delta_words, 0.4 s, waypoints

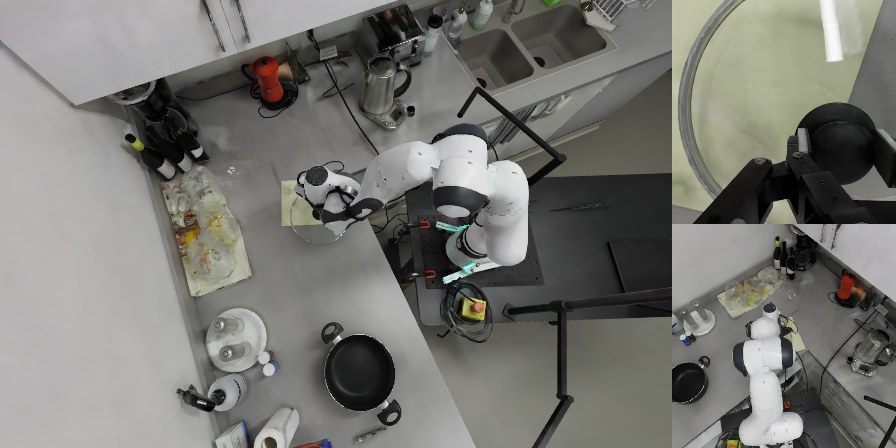R -62 1224 448, 0 100 3, 28 3 -96, 45. Camera 1322, 0 95 31, 100 0 0

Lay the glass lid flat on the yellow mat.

R left 20 down 5 away 55 tipnear 2 ccw 2 tipright 1 close 41
